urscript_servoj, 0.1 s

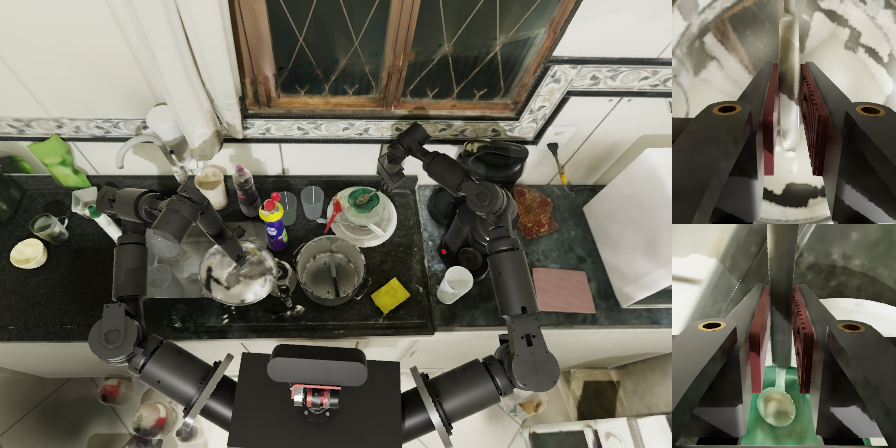R joints 16 74 -29 -39 114 63 100, 694 -180 253, 36 -4 -93, -77 -59 -27, 12. L joints -6 53 -51 -114 -111 118 -69, 297 251 415, 6 -6 -100, -66 -75 0, 12. Camera -131 -18 1432, 48 1 -88, 5 -100 2
servoj([0.2728, 1.2834, -0.4977, -0.6759, 1.9815, 1.0950, 1.7461]) # right
rq_move(219) # right
servoj([-0.1079, 0.9221, -0.8831, -1.9980, -1.9436, 2.0582, -1.2081]) # left
rq_move(219) # left

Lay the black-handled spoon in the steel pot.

servoj([0.2724, 1.2694, -0.4818, -0.6634, 2.0017, 1.1064, 1.7145]) # right
rq_move(255) # right
rq_move(255) # left
